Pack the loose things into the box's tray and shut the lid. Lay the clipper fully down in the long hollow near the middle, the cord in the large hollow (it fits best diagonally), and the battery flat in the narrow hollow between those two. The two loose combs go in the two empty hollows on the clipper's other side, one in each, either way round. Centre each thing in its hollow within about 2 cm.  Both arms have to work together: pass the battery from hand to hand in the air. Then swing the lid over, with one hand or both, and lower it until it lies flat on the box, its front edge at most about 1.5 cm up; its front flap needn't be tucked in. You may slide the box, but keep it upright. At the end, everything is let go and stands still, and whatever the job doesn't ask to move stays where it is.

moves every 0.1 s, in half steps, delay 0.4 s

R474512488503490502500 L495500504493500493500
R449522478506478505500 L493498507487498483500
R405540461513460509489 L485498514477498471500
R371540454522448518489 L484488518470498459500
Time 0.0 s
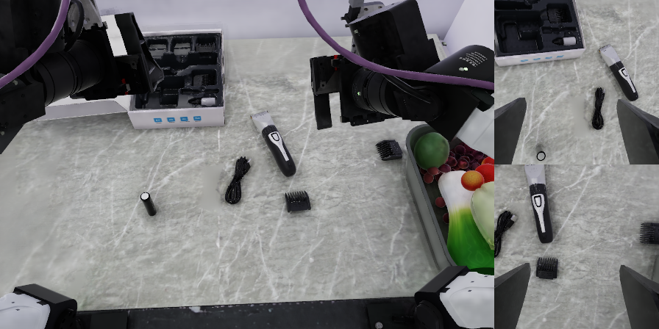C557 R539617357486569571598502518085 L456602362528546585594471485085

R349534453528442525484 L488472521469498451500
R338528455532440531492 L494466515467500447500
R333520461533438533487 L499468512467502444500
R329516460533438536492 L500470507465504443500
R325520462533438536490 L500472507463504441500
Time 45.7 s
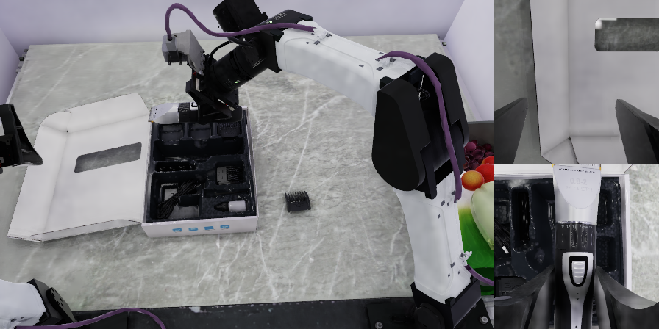C557 R477641374427568500498498600035 L394646351517580558596475507083

R488534479490494497490 L499486509508498496500
R493530483491496499490 L499488509507498497500
R498518489494498498490 L498490506
R504506495 L499492504
L499494502
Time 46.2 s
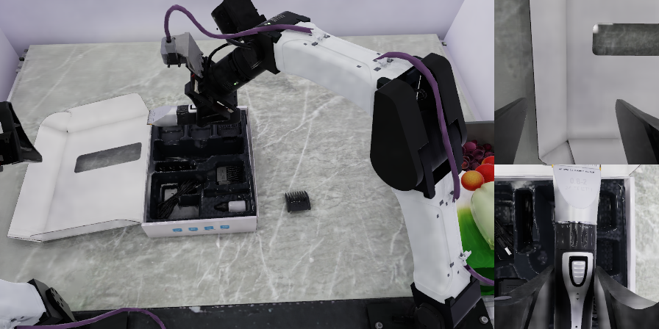C557 R476642373426568497496500600035 L394645352518578560596472508083

L497496500
L497496500
L497496500
L497496500
L497496500
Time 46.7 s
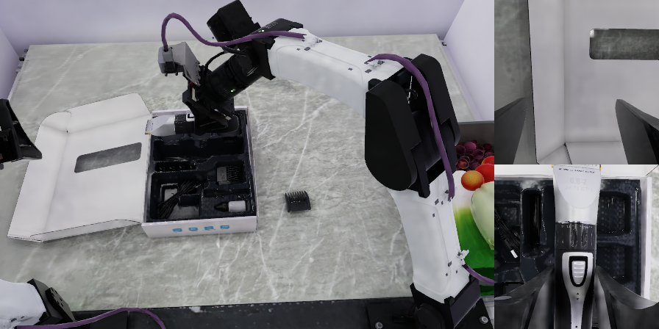C557 R475645371427568494494503600035 L394644353518577562595471508083

L497496500
L497496500
L498496499
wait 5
R504514488500496500490
R508530476500494500490
R508546479
R499538492506496505490
R487516508513496512490
R478508516517496514490
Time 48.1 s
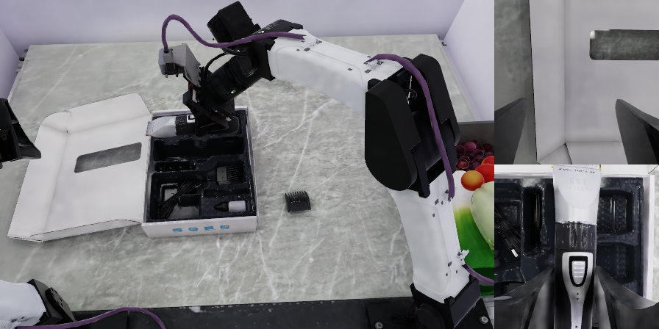C557 R476647370428569492494505600035 L394644352518576562595471508083

R483508513513496512490
R487504511511496508490
R490500510508498506490
R494498508508498503490
R494498508506498502490
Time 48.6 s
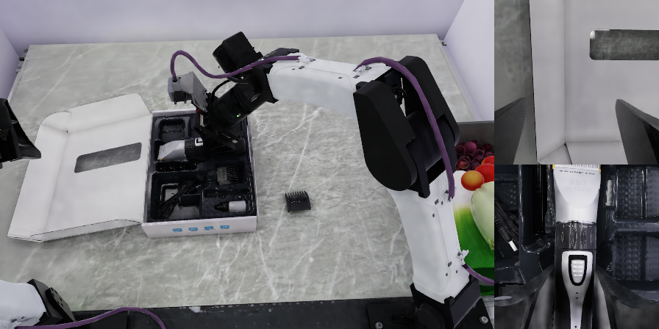C557 R478659367429570490493508599035 L394644352518576562595471508083

R494498508506498502490
R494498508506498502514
R495498506506498502509
R495498506506500502508
R497498508
R498500506
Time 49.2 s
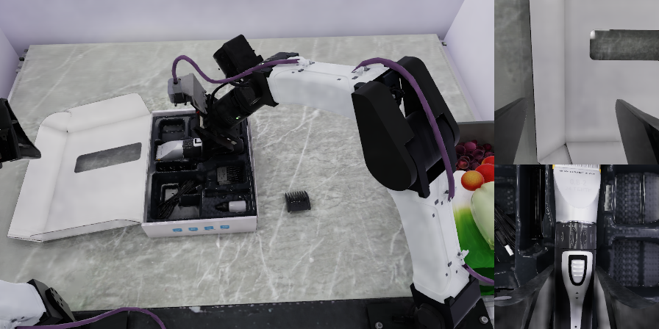C557 R477659367428569490493506600035 L394644353518576562595471508083

R501500506
R503504502
R506506499
R507506497
R505470496
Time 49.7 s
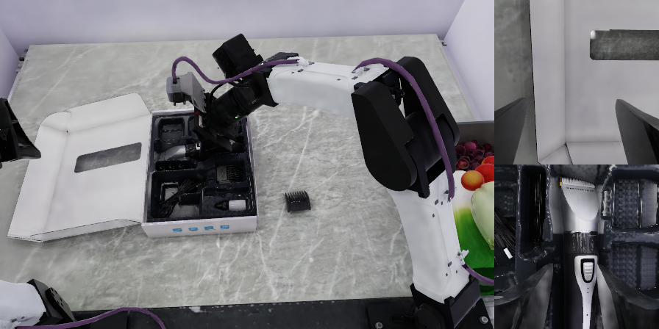C557 R476659368427567491491503600043 L394644353518576562595471508083

R504432498
R526402484498522499500
R547378472500546500500
R593400443499582502508
R615426433500610503508
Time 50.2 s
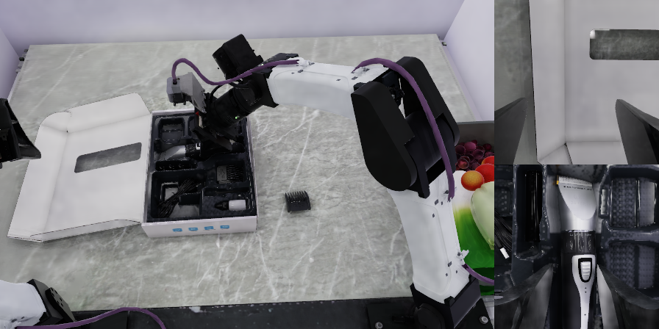C557 R477659368427568492492503600043 L394644352518576562595471508083

R628460435501630506514
R630476450504640508508
R629494465507648510513
R635510467507652510508
R622534475509646509511
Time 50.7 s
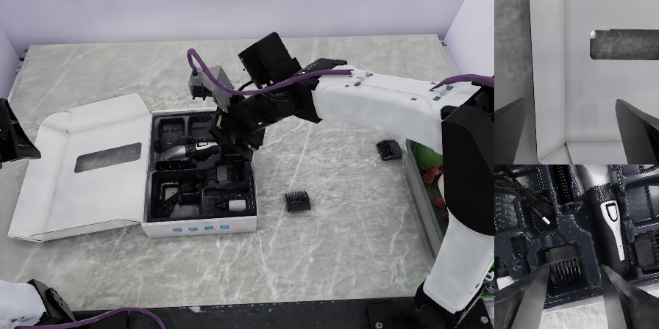C557 R492646355432572515525503597051 L394644352518576562595471508083

R613552483507638507506
R596556493506612505500
R587554496506590502500
R566538501507560500500
R549526503506540499500
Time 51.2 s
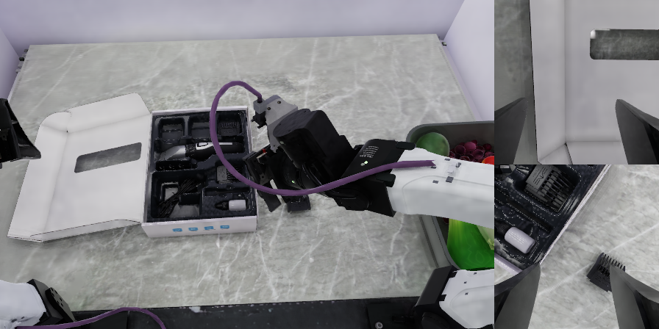C557 R513648341461571559584501555068 L394644352518576562595471508083

R534516505504524498500
R524508508504518498500
R517502507505512496500
R517500507505512496500
R515502506504510495500
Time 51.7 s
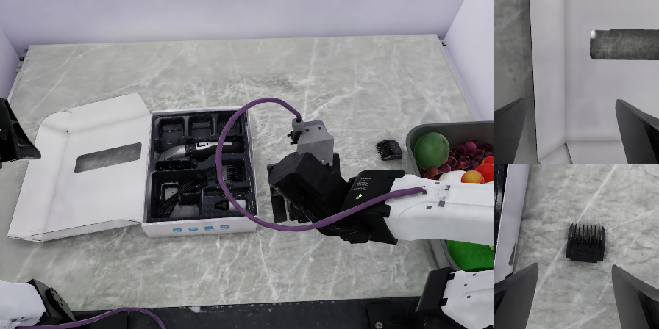C557 R524656338486570570598502518070 L394644352518576562595471508083

R515502506504510495500
R514502505504508495500
R510504503501506496500
R507504500
R504506498
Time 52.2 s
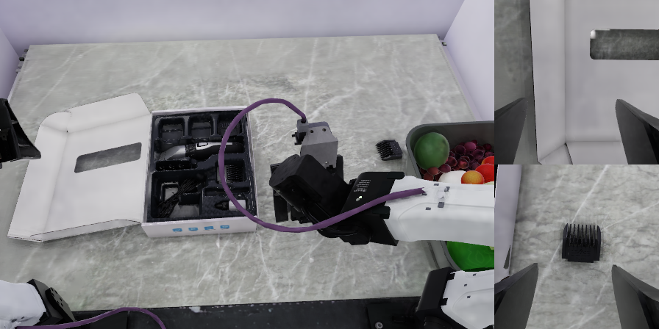C557 R525657339488569572599502514070 L394644352518576562595471508083

hold
hold
hold
hold
R497498500
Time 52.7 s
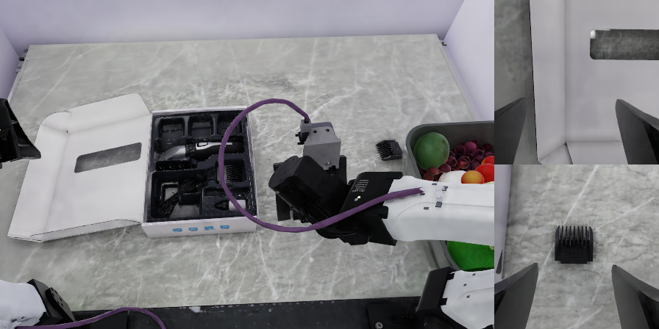C557 R526657339492568573599500511070 L394644352518576562595471508083

R497498500
hold
R497498500
hold
R497498500
R495524511
R494550523
R492564529
R492566529
R486544527503498507500
R481528523505496511500
R484518518505496511500
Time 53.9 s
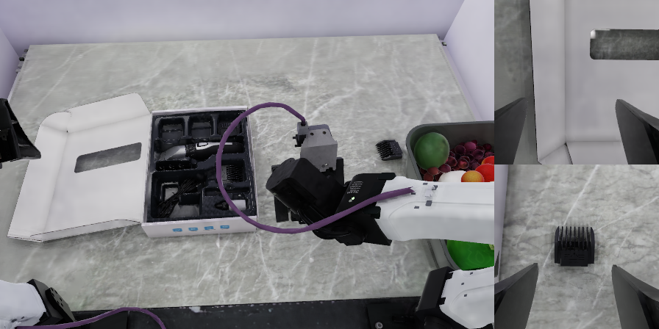C557 R526661340493569572599498511070 L394644352518576562595471508083

R489516515504498508500
R491512513503498507500
R495514511
R501514506
R503514502
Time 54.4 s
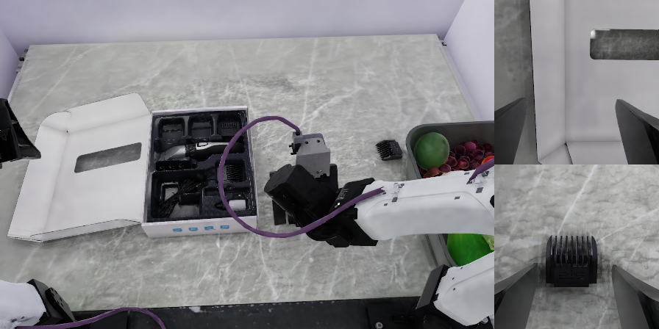C557 R526670343494569572599498510070 L394644352518576562595471508083

R504512498
R507512497
R507512497
R507514497
R505512496497498498460
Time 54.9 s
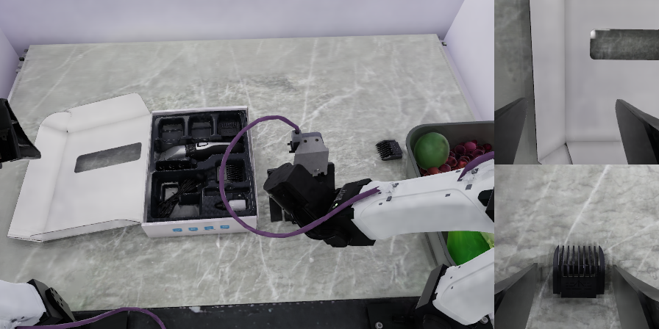C557 R524670345492567574599501510070 L394644352518576562595471508083

R506512495495498496460
R507512493495498496460
R507512493495498496460
R507512493495498496460
R509512491495500496460
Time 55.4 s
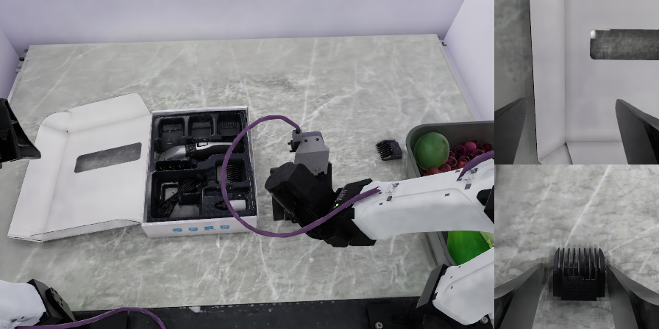C557 R524670345491567574599502511053 L394644352518576562595471508083

R509512491
R509510491
R509510491
R509510491
R509482491
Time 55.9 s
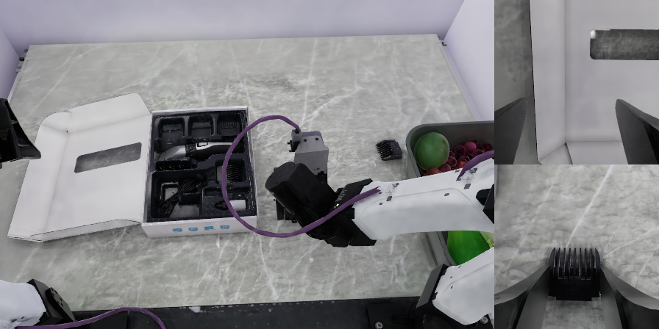C557 R524670346490566574599502511046 L394644352518576562595471508083

R509454491
R500398497
R484346508
R430326546508502506490
R396344566513504507490
R375408578509504501490
R363458584508506496490
R354474589513506499490
R343464594518508506490
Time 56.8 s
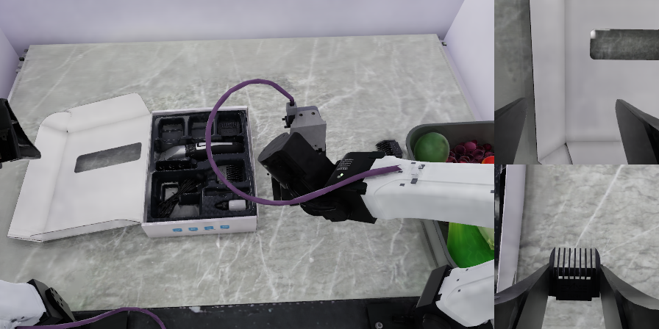C557 R519653348490569572599501513046 L394644352518576562595471508083

R337450599522508511490
R335442603523510512490
R350444592522510511490
R369448578519510508490
R403452556515508506490
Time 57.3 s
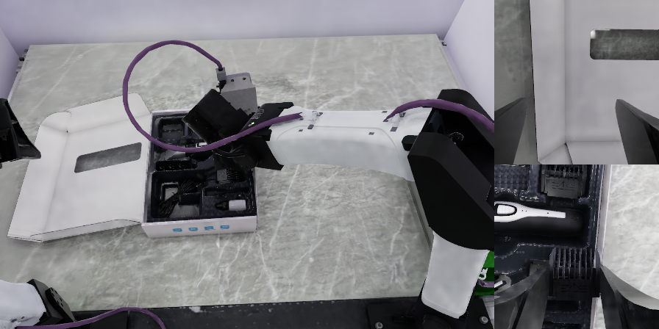C557 R493653364493571570599496513046 L394644352518576562595471508083

R424450544515508503490
R453450528513508502490
R466448517513508502490
R484452505512508504490
R490450500512508504490
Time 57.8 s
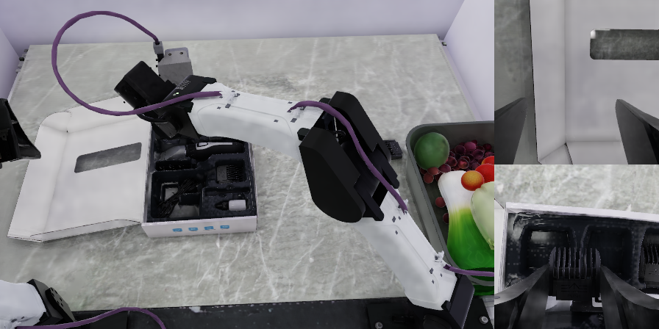C557 R466654380491568573599499512046 L394644352518576562595471508083

R493448500513508507490
R489444502514506508490
R486444502516506509490
R485444504517506510490
R485446504515506511490
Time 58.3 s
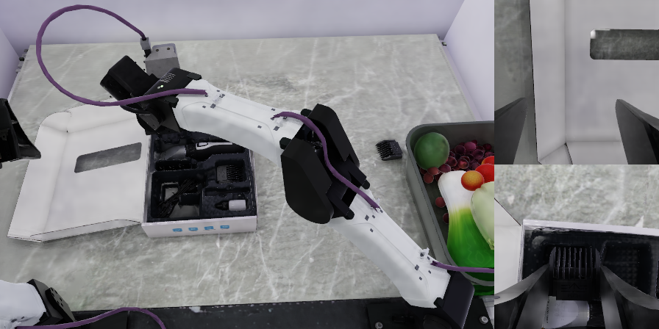C557 R462654383494569572599497512046 L394644352518576562595471508083

R489454505513506509490
R491460509510504510490
R501476508506502505490
R501484506
R500488503
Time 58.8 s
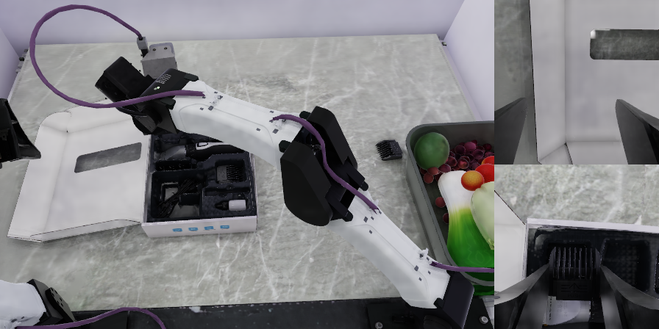C557 R460652382494566575599497510046 L394644352518576562595471508083

R500490500
R501492498
R501492498
hold
hold
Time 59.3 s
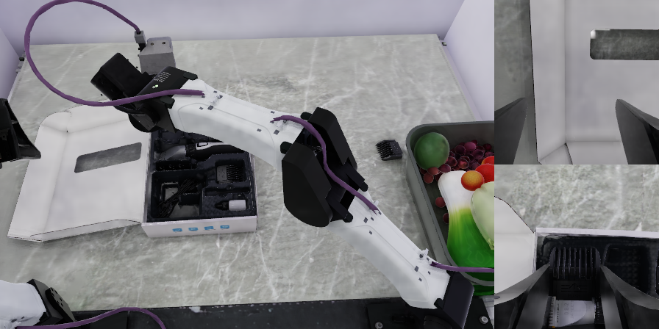C557 R460649383494563577600499509046 L394644352518576562595471508083

R498506499
R498506499
R498506499
R498506499
R498506499
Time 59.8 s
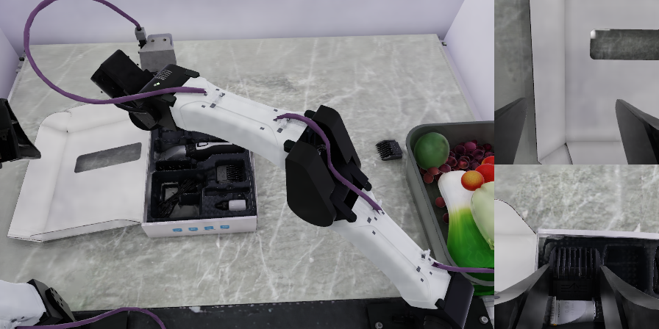C557 R460647383493562578600500509046 L394644352518576562595471508083

R500506500
R498506499
R498530496
R495552494
R496564495
R497556498
R490528500503500507490
R489514502501500508490
R489504502503500507490
R493502500501500506490
R494502498
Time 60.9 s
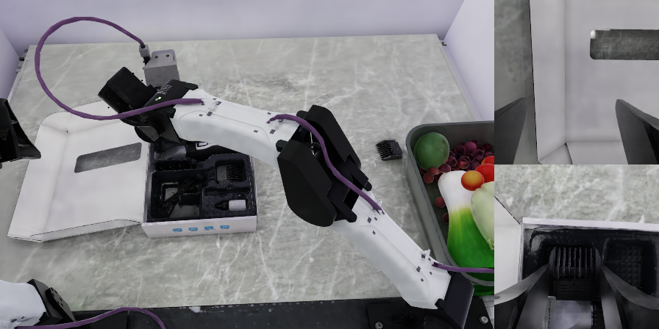C557 R461657382495564576600497509046 L394644352518576562595471508083

R497504498
R497504498500500503514
R497504498500500503510
R497504498500500503510
R498500496
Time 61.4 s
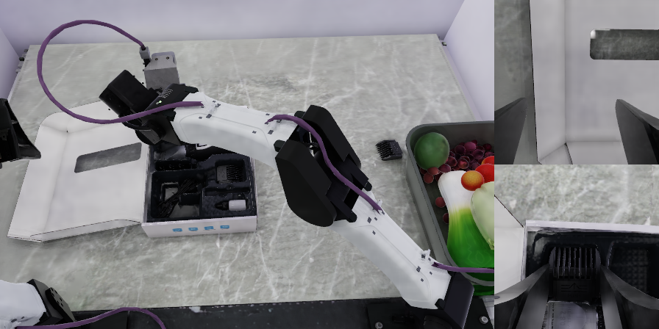C557 R460657383494563577600498509046 L394644352518576562595471508083

R498500496
R496502495
R498502496
R498502496
R497466498
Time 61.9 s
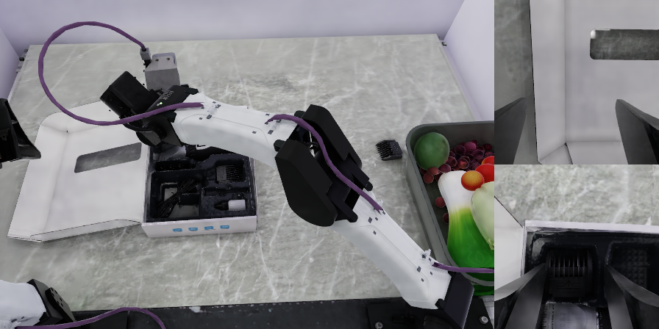C557 R460658383494563578600499509055 L394644352518576562595471508083

R497432498
R536412494497512500500
R578410495497522500500
R647456488493546493500
R689476488493564493500
R715484500497582493500
R726492505499590494500
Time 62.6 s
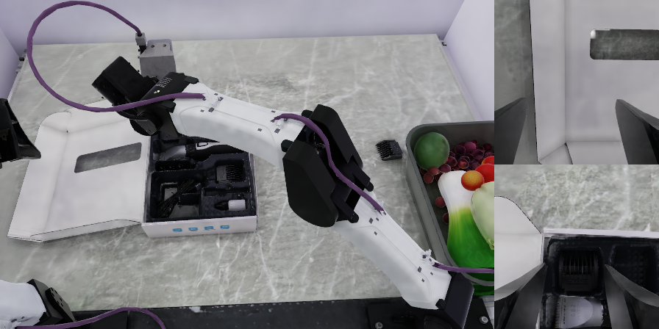C557 R459648382491562578600504508055 L394644352518576562595471508083

R728498502500594493506
R727502493501592491506
R726508488500592490508
R727514483500590490500
R723522481498590489505
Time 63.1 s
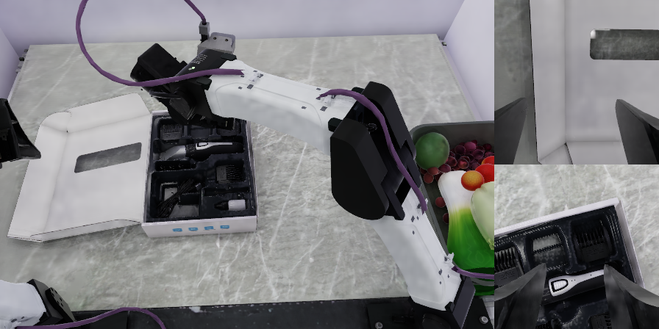C557 R488644379517567572596504473056 L394644352518576562595471508083

R722528480498588489500
R714532477497586488505
R709534473495586489500
R689530471494578491500
R668526469493570493500
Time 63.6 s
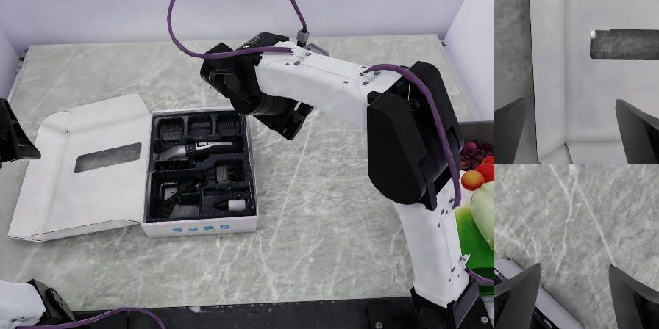C557 R524648379550570551568505427065 L394644352518576562595471508083

R633520470491548491500
R605514470490530493500
R573506474490514493500
R553500481492504494500
R534496490494500495500
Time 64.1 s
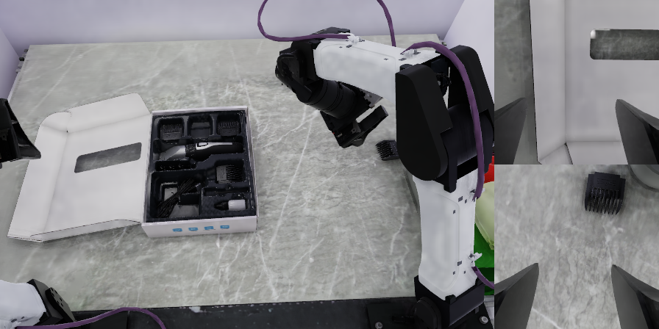C557 R559656378569569520523505403069 L394644352518576562595471508083

R524496490490498493500
R523498489489498492500
R521498488489498492500
R522498486489498492500
R522496486487498491500
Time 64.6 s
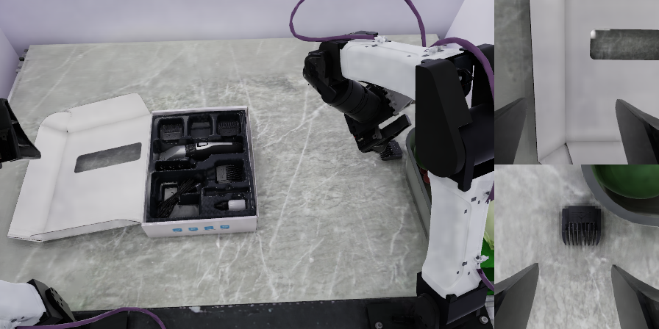C557 R569658376571569514514506401069 L394644352518576562595471508083

R522496486489500492500
R518494488490500493500
R514496491492500494500
R508496496495498494500
R503496500
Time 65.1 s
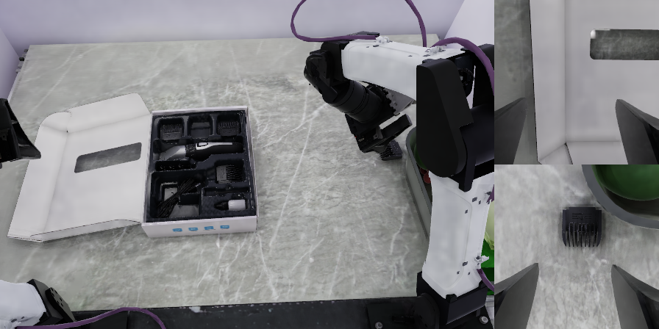C557 R570658376571569513514505401069 L394644352518576562595471508083

R500498503
R499500504
R498502506
R496502505
R496502505
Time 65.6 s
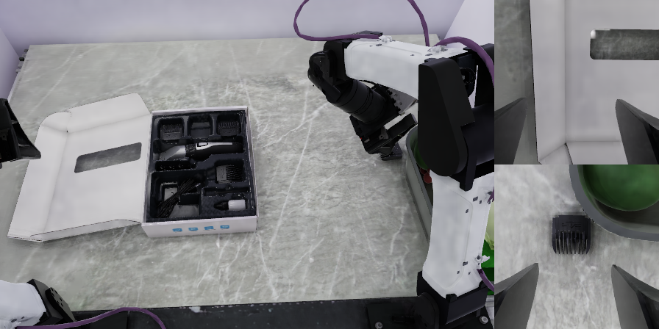C557 R572657374573568510514500401069 L394644352518576562595471508083

R496502505
R496504505
R496504502
R496504502
R497504500
